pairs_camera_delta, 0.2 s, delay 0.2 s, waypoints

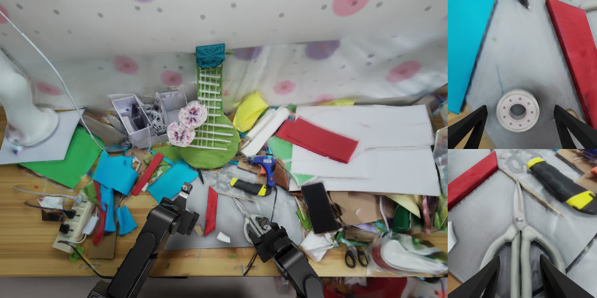R 108 256 784, -42 -25 87, 83 -50 25, 46. L -133 210 795, 13 15 98, 90 40 -19, 77. Camera 836, 1 -43 -90

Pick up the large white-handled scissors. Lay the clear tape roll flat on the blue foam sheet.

R: position x=-2 y=+2 z=+7 rotation rx=-0.2 ry=-0.3 rz=-0.4 grip=-36 | L: position x=-5 y=+8 z=+9 rotation rx=-0.6 ry=-0.8 rz=-0.1 grip=-35
